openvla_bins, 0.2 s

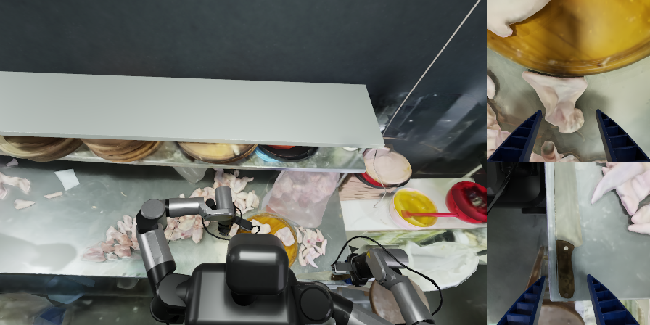R 431 476 1140, -20 53 83, 1 -84 54, 45. L -73 309 1263, 1 55 84, -27 81 -53, 60. Camera 1280, 2 -55 -84

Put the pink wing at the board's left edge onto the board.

128 128 128 128 128 128 114 126 129 134 128 129 130 134
